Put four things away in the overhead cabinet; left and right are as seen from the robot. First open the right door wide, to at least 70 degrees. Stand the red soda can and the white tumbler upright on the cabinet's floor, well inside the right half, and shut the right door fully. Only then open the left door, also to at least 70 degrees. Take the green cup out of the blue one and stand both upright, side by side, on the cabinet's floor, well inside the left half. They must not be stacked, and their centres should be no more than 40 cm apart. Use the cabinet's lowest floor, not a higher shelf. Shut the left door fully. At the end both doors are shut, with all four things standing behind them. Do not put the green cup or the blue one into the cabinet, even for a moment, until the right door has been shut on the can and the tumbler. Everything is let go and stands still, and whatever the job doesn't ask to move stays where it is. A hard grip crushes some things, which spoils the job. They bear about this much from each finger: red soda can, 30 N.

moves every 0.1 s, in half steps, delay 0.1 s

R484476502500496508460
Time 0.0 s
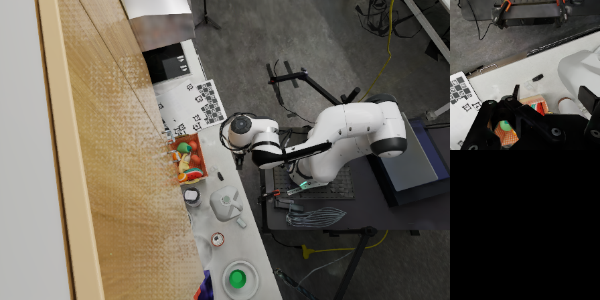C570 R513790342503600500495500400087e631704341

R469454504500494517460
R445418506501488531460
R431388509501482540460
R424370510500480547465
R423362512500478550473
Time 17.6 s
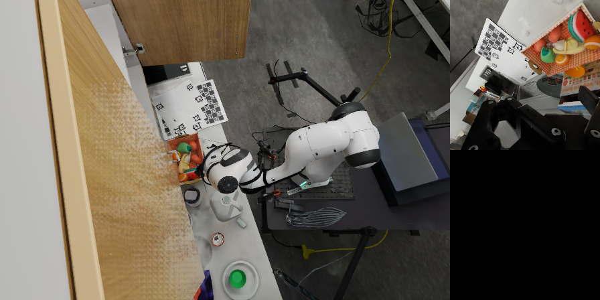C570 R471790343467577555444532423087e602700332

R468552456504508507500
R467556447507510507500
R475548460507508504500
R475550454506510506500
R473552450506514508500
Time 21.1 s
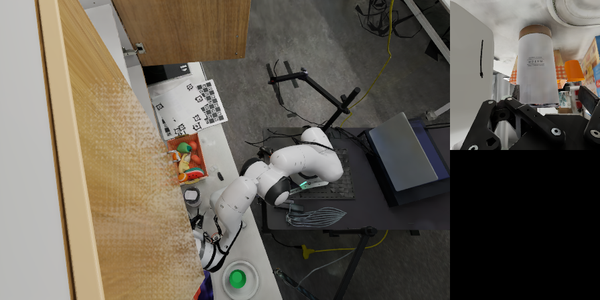C570 R453835293498553585400497500087e536755307

R518510501500506492500
R520510502501506493500
R514510502500504494500
R509508503
R504504501
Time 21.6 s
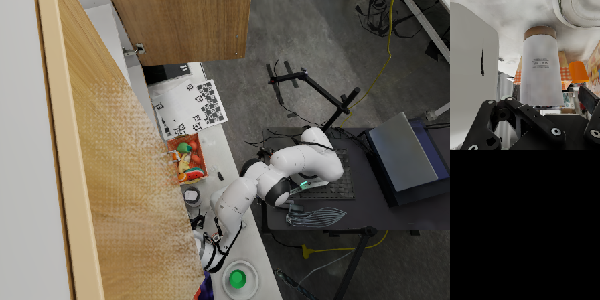C570 R455836293502553585400499503087e536756306

hold
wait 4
R501520520501502499500
R500542538500508500500
R500558552500508500500
R500566558497506500500
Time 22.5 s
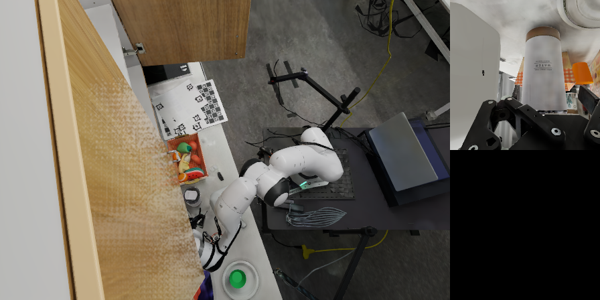C570 R455838295504552585400500505087e535757307

R501560554
R501548548
R504534540496500504500
R505526532497498506500
R506518525496498507500
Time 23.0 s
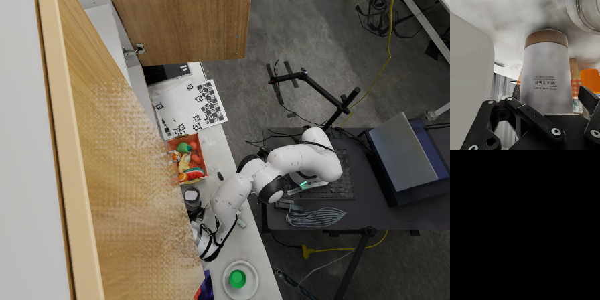C570 R455847305508551585400503508087e533759311

R506514522496498507500
R505508521496496507500
R503504520496496507500
R502502518496496507500e509460511
R503500517497496506500e510462510
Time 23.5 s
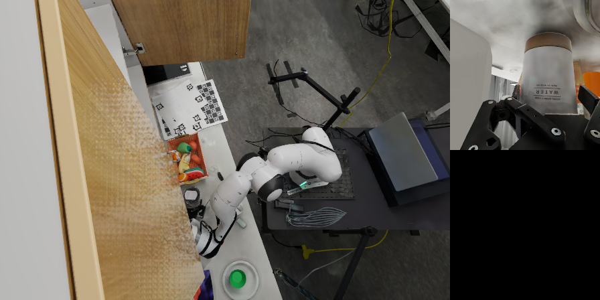C570 R456850308508552585400502508087e532758312

R503500514497496506500
R503498508497496506500
R504498504497496506500
R504498504497496506500
R504498504497496506460
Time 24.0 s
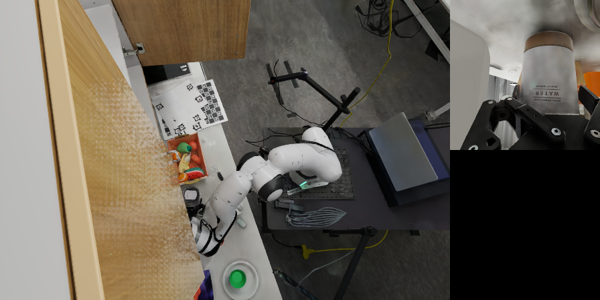C570 R455850309508552585400502508087e533757312

R507498504499496504460
R511500505499498501460
R513502507501498499460
R510502507501500499460
R506502506501500499460
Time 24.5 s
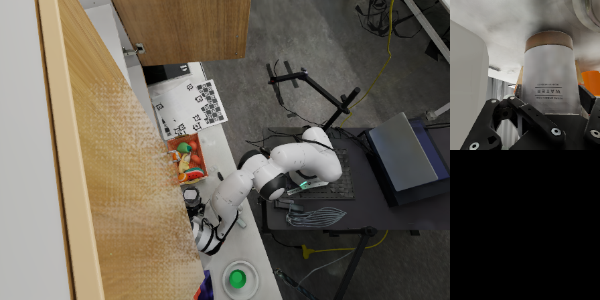C570 R456850309505553585400499507082e534753313

hold
hold
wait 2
R498480496
R497460494
R497432486
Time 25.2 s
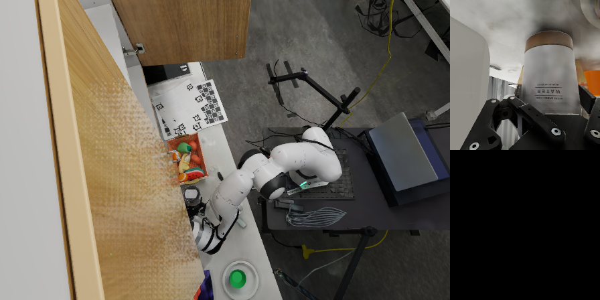C570 R456849310505553585400499507082e534752313

R498406479
R504418482
R507442487
R507468496501500493490
R507484501504500493490
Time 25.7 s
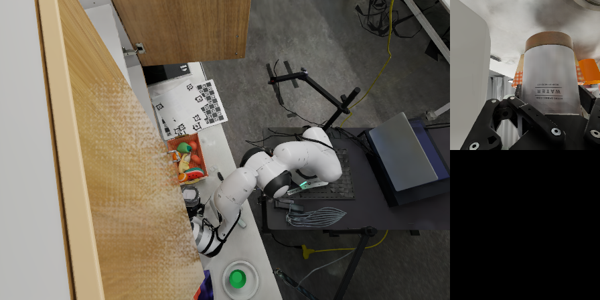C570 R455839307504554584400497507082e536748314

R507490501504500493490
R506492500503500494490
R503494497
R500496494
R497496494
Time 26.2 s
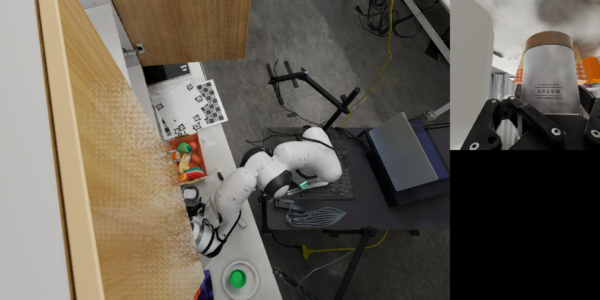C570 R456838308506553585400500507082e536747314

R496498496
R496498496
R497500497
hold
hold
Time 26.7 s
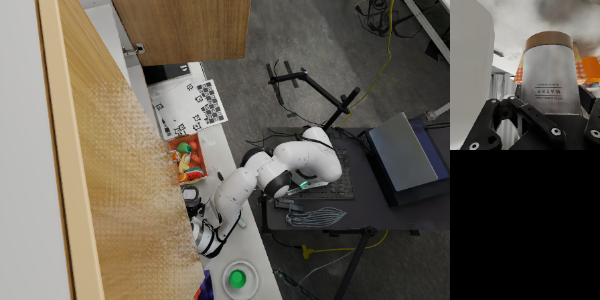C570 R456837307506553585400500507082e536747313

hold
R497504500
R497504500
hold
hold
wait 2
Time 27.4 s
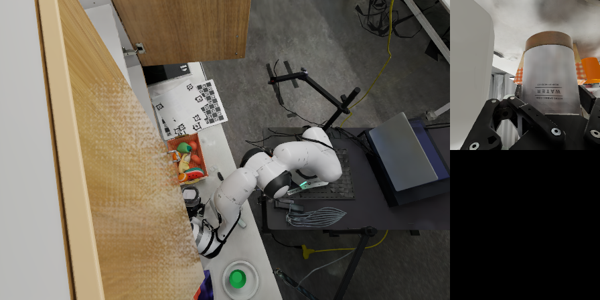C570 R456838307506553584400500507082e536748313

hold
hold
R496488496500492500490
R493478490500484500490
R485458483501470501490
R480438481500458503490
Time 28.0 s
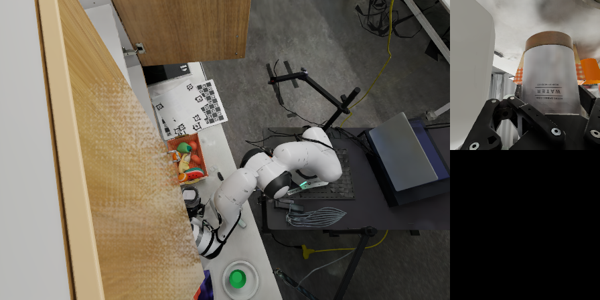C570 R455837306505553585400501505082e536747313

R479416491499448504490
R483400503499442504490
R490384534500440503490
R496374560500438503490
R504370586499442501490
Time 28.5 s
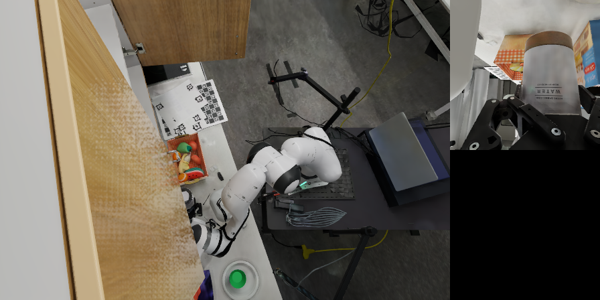C570 R449822303481553583403501477082e544734317

R514368601500446503490
R524370614501450501490
R533376617503454503490
R540382615503458503490
R541386614503460503490
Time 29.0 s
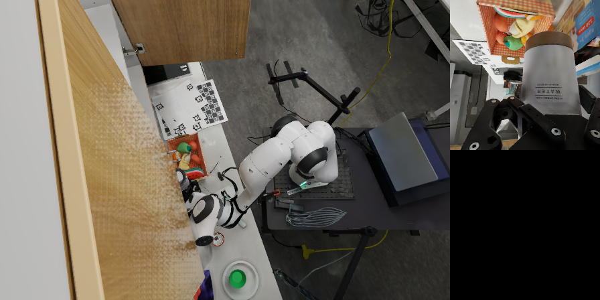C570 R445798319460555574412500452082e563713330

R543388612503462503490
R544388611503464503490
R548388606503464503490
R551388601501464501490
R553390595500462500490
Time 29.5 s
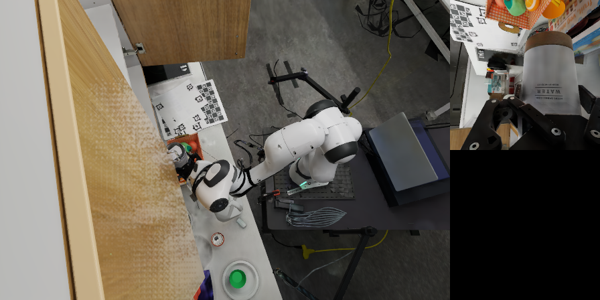C570 R446776340446553565423500436082e587702336

R553388589499462501490
R552388582499460501490
R550388578499460501490
R543392568499460501490
R537396560500460503490
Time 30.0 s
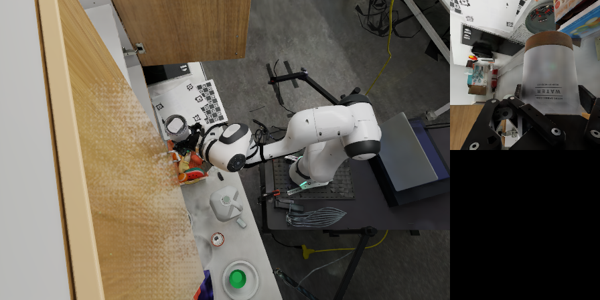C570 R450752359434554552438500421082e607700339

R525404549500460503490
R517412538500460503490
R501416531497462503490
R485412530499462504490
R460408531499464504490
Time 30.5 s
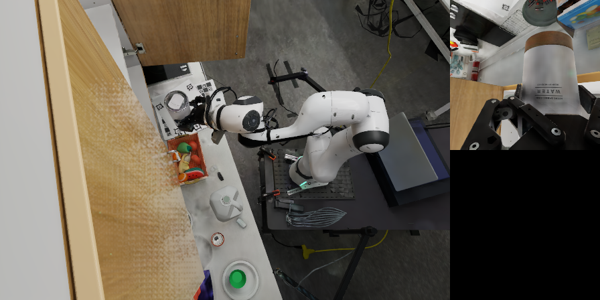C570 R453734373425555537457500410082e616700345

R439408533500466506490
R417424526502472507490
R402440522502478507490
R392452518503482506490
R411464509503488506490
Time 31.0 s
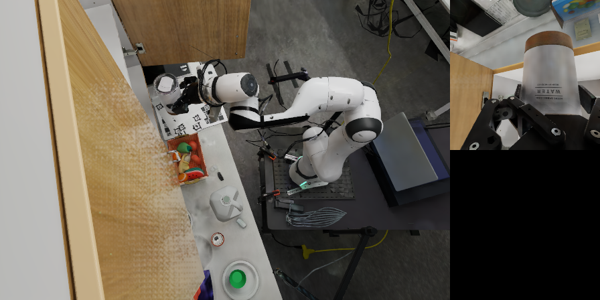C570 R444720380420556521474498404082e610700353

R408468509504492507490
R404470511504494507490
R397470515503496506490
R387474520504498507490
R385478520504500507490
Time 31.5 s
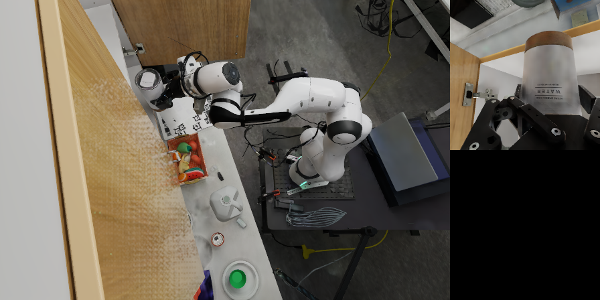C570 R429717382418555516480498402082e595701351

R389482518504500504490
R389488518506502503490
R386490521506502503490
R385492528504504504490
R410496531503506503490
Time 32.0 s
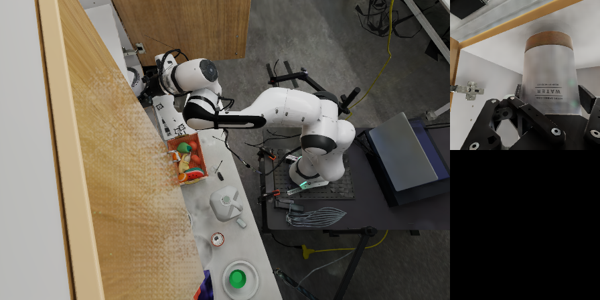C570 R411715382417554513483498401082e576705343

R415500532503506503490
R422502530503506503490
R427502530
R440502531
R450508532
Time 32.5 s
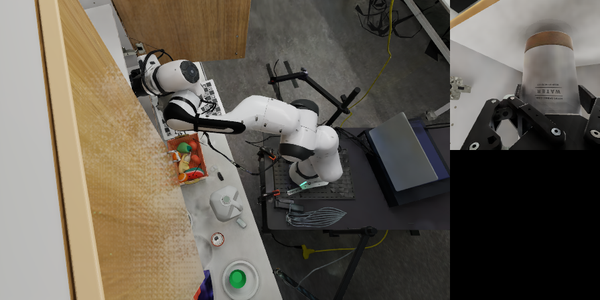C570 R398716383417554515482500402082e561712341

R460510531
R467512529
R472512529
R479506527
R485508527
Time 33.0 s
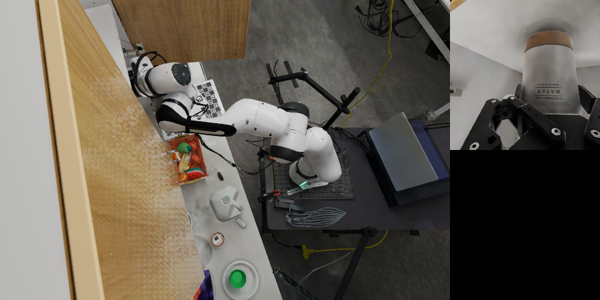C570 R392719384418554516482501402082e554717341

R491510527
R494510527496504504490
R494510527496504504490
R496510527496504504490
R496508527496504504490
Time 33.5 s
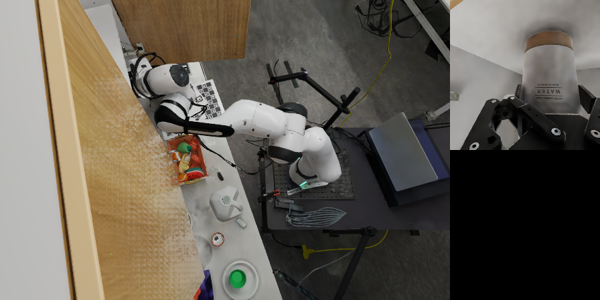C570 R391721384418555516482501402082e553718341

R496506527496504504490
R496504527497504506490
R499502527497504506490
R499502527497504506490
R499502527497504506490
R499502524
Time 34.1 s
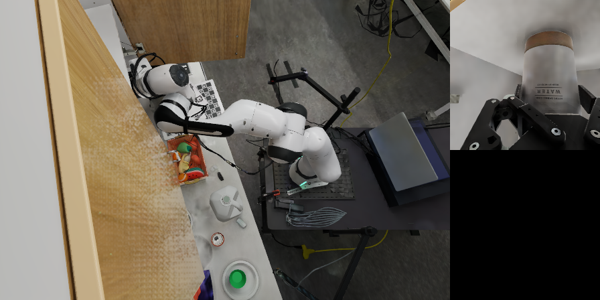C570 R391722385418555516481501402082e553718341

R499502516
R499502507
hold
R498500496
R501502496
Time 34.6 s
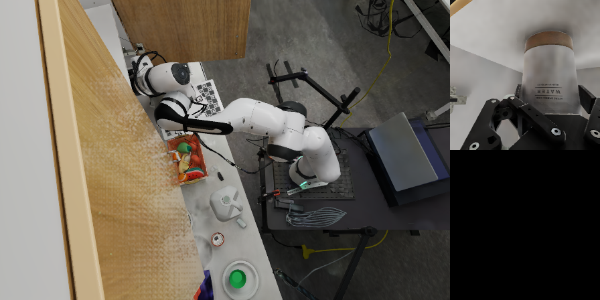C570 R391722388417553517480500402082e553718342

hold
hold
hold
R503502500499500499514
R503502500499500499505
R501502499499500499505
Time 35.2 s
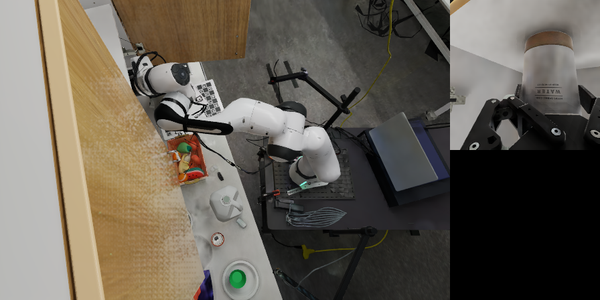C570 R390721387417553517480500402084e553718342

hold
hold
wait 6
R528498494
R555492489
R582486484
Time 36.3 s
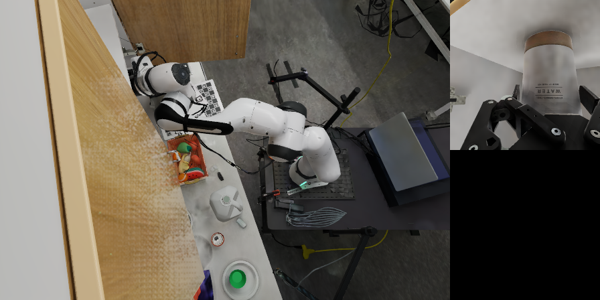C570 R391721387417553516480499402087e554717342

R599482483
R610486480
R615494477
R593504481
R590518472501500501500
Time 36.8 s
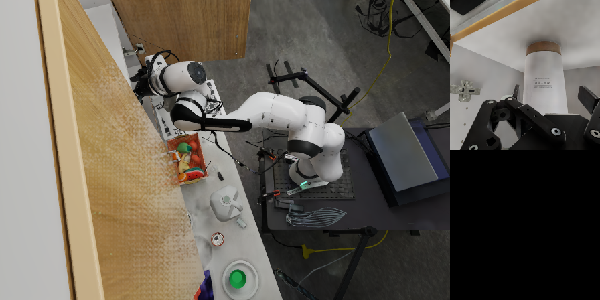C570 R406717384417554517480500402087e569708342

R587526467
R576528467
R575534458
R577538454502498504500
R570536456
